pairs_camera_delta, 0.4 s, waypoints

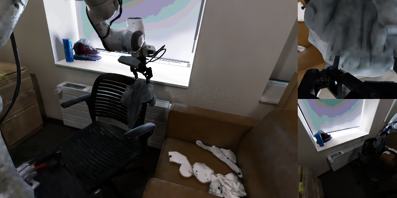R -39 -106 983, 8 78 62, -75 -36 55, 88. Camera 500, 8 -88 -48

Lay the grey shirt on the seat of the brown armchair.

position x=+4 y=+7 z=+13 rotation rx=+1.7 ry=-0.9 rz=-1.0
